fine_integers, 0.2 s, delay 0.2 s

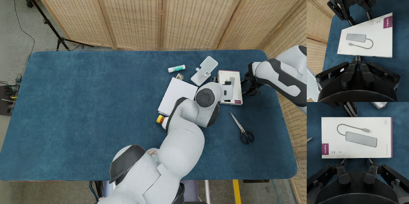R 658 -499 17, 2 24 -97, 100 -8 0, 60. L 656 -352 24, 50 -44 -75, -85 -5 -53, 1. Camera 245 -13 868, 36 0 -93, 0 -100 0
65769,-49866,1682,-21810,-20033,-2674,6001,65595,-35152,2368,-19424,21160,-10902,130

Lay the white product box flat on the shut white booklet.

65725,-49025,1936,-21791,-20043,-2667,5987,65414,-35919,2784,-19417,21163,-10901,0
